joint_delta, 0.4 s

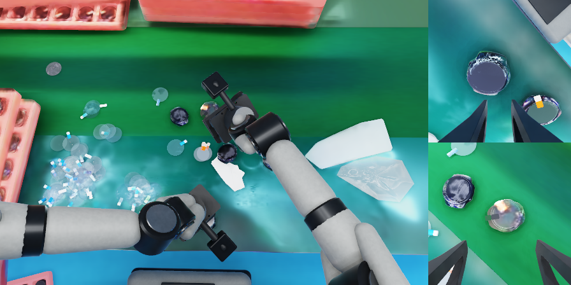R joints -41 33 -45 -82 41 42 -16, 578 -114 63, 45 41 -79, 66 -75 -1, 67. L joints -74 13 -98 -99 -1 34 -53, 337 -63 46, 2 0 -100, -69 72 -1, 23. Camera 257 -121 794, 32 2 -95, 1 -100 -2

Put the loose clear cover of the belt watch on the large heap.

R499475504531481495496501 L506488504512505502491501
